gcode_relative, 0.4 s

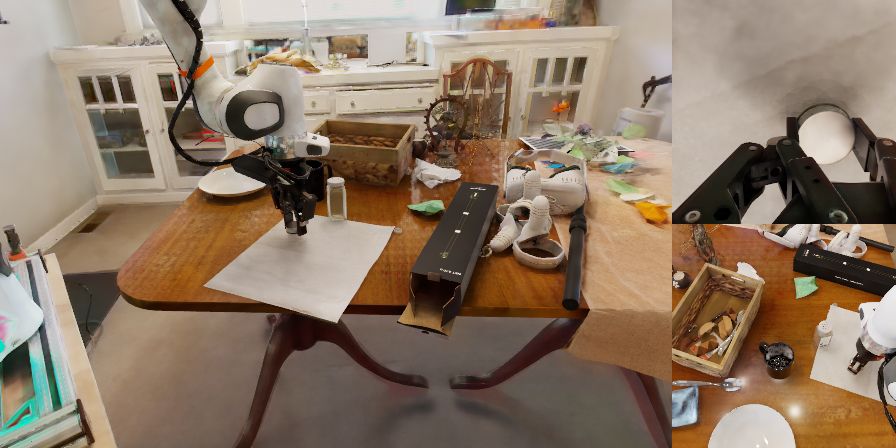R 547 56 31, -1 -2 -100, -11 99 -2, 42. Camera 135 -682 470, 51 72 -46, 80 -60 -4

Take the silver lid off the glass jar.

G91 G1 X-0.1 Y-0.2 Z-9.1 A0.1 B0.0 C0.3 S2.3
